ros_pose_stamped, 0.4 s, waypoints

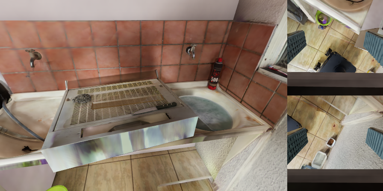R 355 -499 259, 31 -1 -95, 60 -78 20, 84. L 348 491 259, 29 2 -96, 60 -78 16, 84. Base. Head 0 32. Camera 102 -1 542, 85 0 -52, 0 -100 1
right_pose: {position: {x: 0.3548, y: -0.4989, z: 0.2588}, orientation: {x: 0.931, y: 0.331, z: 0.145, w: 0.054}}
right_gripper: {position: 0.0844}
left_pose: {position: {x: 0.3484, y: 0.4906, z: 0.2586}, orientation: {x: 0.934, y: 0.327, z: 0.142, w: 0.037}}
left_gripper: {position: 0.0842}
base: {forward: 0.0000, left: 0.0000, turn_left: 0.000}
head: {pan: 0.000, tilt: 0.556}

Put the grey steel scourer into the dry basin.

right_pose: {position: {x: 0.3551, y: -0.4989, z: 0.2588}, orientation: {x: 0.931, y: 0.331, z: 0.144, w: 0.054}}
left_pose: {position: {x: 0.3486, y: 0.4905, z: 0.2587}, orientation: {x: 0.934, y: 0.327, z: 0.142, w: 0.038}}
base: {forward: 0.0198, left: -0.0007, turn_left: -0.010}
